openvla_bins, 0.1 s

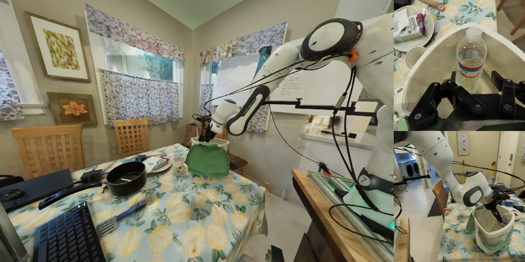R 44 91 785, -41 74 53, 70 -11 70, 72. Camera 477, 4 -96 -26

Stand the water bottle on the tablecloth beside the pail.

124 134 132 129 128 128 207
